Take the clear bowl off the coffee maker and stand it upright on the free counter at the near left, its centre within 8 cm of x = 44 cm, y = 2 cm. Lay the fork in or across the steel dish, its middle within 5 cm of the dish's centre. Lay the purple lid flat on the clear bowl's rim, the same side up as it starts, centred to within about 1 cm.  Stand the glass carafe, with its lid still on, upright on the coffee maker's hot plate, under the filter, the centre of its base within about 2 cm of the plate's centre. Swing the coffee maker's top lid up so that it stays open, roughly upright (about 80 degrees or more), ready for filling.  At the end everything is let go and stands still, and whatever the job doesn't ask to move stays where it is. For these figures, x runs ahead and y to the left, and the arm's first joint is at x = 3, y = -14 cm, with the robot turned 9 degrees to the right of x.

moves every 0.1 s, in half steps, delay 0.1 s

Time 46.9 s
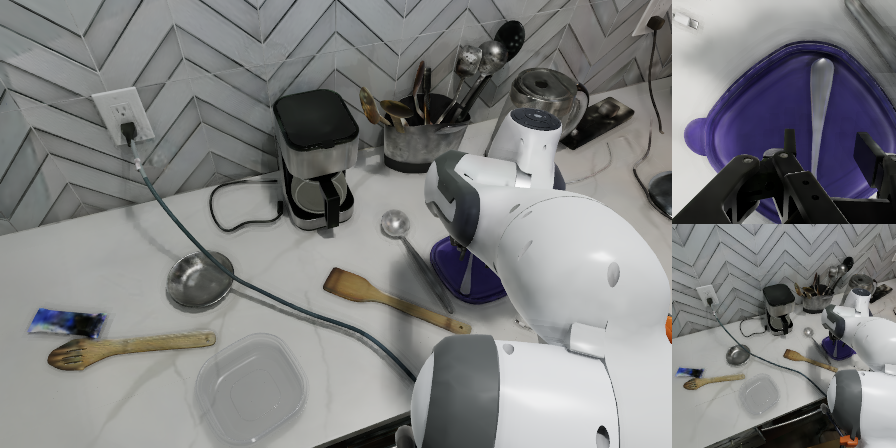C552 R569690373500600500406500534047e539582265

R498498496
R498498496
R498498496
R498498496
R498498496
R498498496
R498498496
R498498496
R498498496
R498500496
R498502496
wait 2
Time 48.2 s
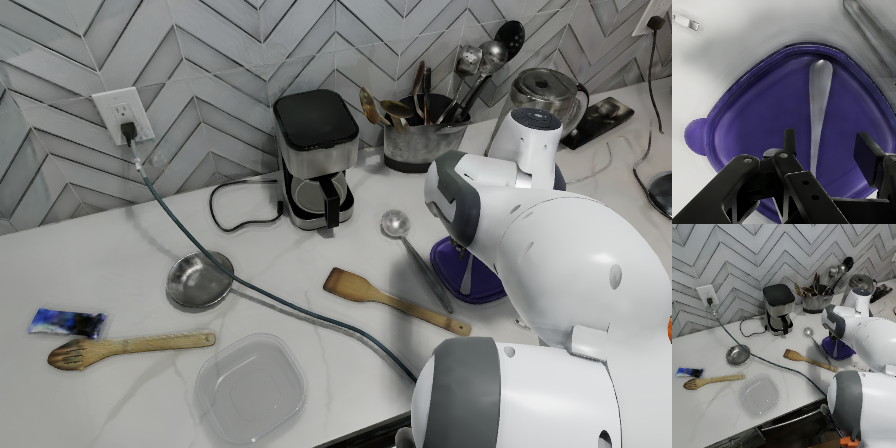C552 R569690372500600500406500534047e539582264

hold
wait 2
R500518503500498500494
R500536503500498500494
R500538503
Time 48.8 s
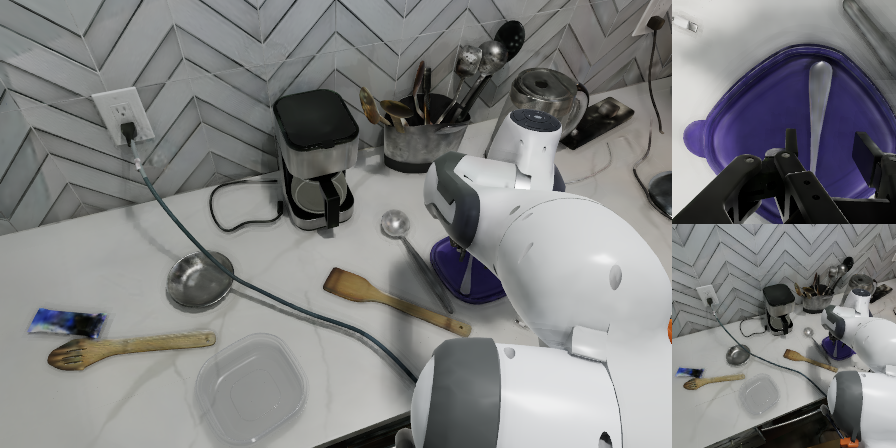C552 R569690372500600500406500534043e539581264

R502544504500498500494
R502544507500496500494
R502542510
R502536510
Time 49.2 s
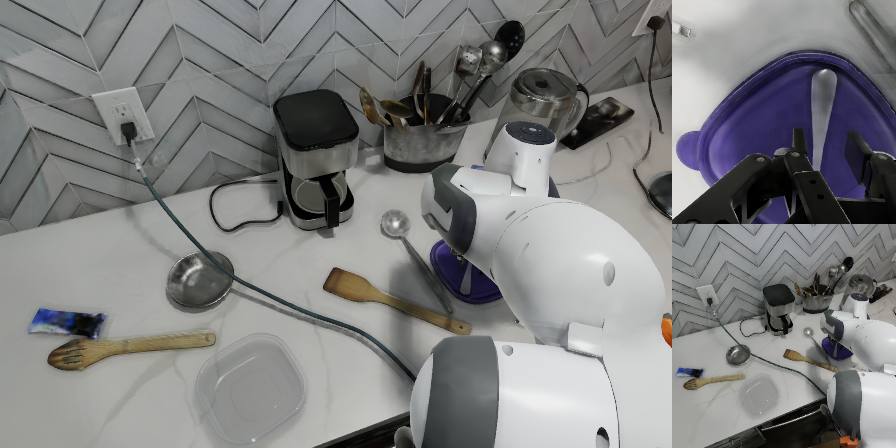C552 R568695371501600500406500533034e539582265

R501532511
R501530511
R501530511
R501530511
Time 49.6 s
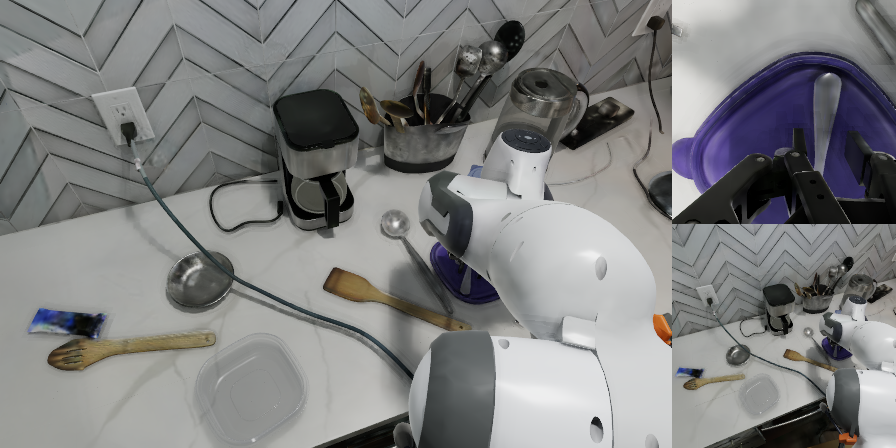C552 R568698371501600500406501533034e539582266

R501530511
R502526513
R501520511
R501516511
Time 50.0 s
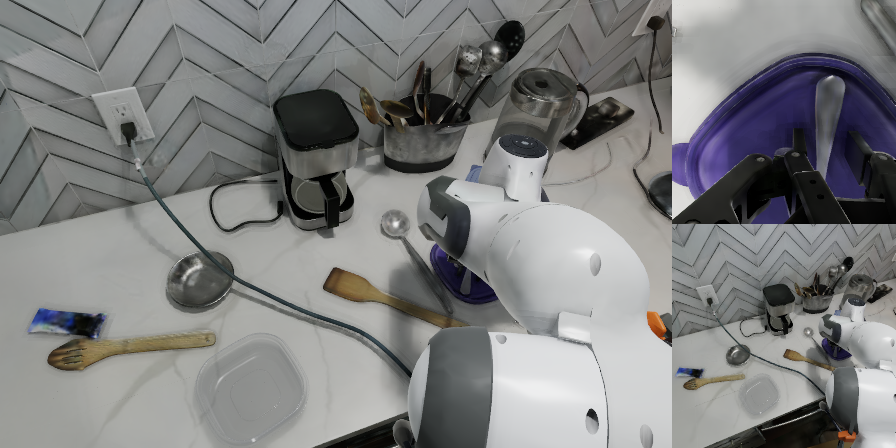C552 R568701371501600500405501533034e539583267

R501512511
R501512511500498503465
R501512511500498503465
R501512511500500503469
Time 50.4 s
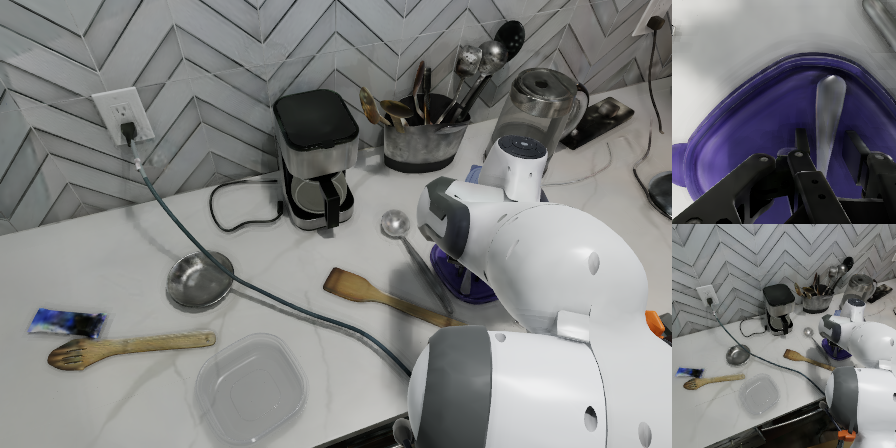C552 R568701371501600500405501532025e539583267

R503512508499500501480
R502512507499500501486
R503512506499500501486
R503512506499500501486
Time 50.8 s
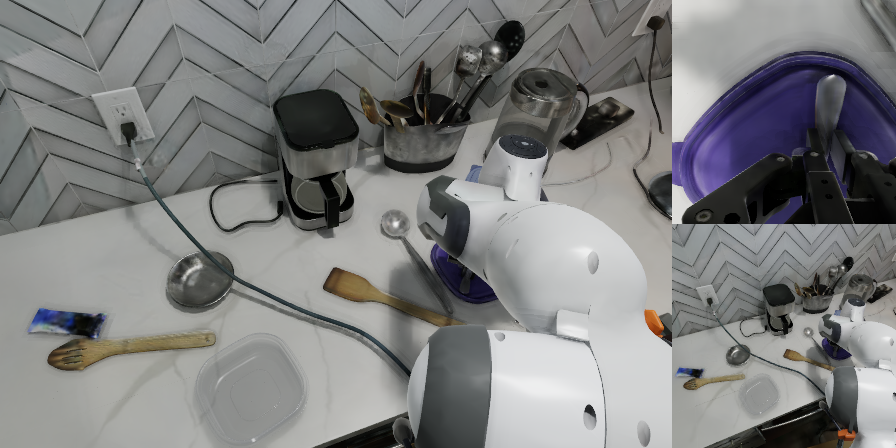C552 R568701372501600501405500532014e539583267

R503512506
R503512506
R504512504
R504512504
R503512503
R503512503
R503512503
R503512503
R503512503
R503512503
R503512503
R503512503
R501492501
R500472497
R495446485
R487420472
R480400457
R474386449
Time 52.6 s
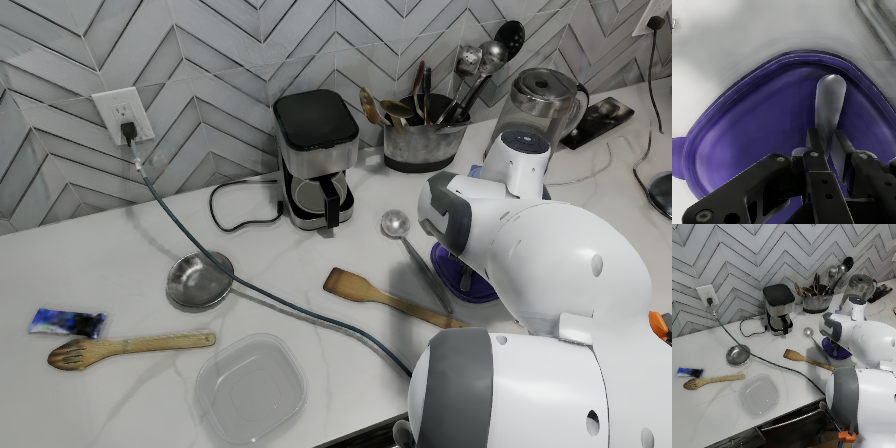C552 R568697372500600501405500531014e539582266

R448384436496500499490
R426390424494498497490
R407416424494498497490
R402440429494496497490
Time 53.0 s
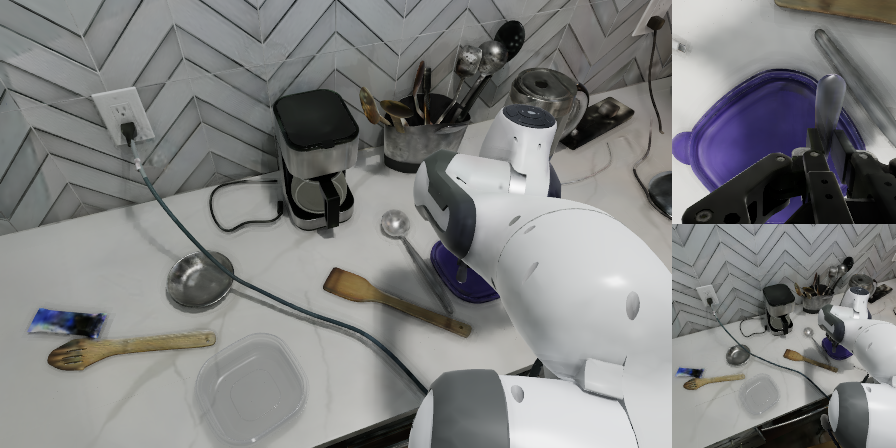C552 R560683367498600500404498529014e537578256

R406460434494498497490
R412472439493498496490
R415476442494498495490
R418474444494498495490
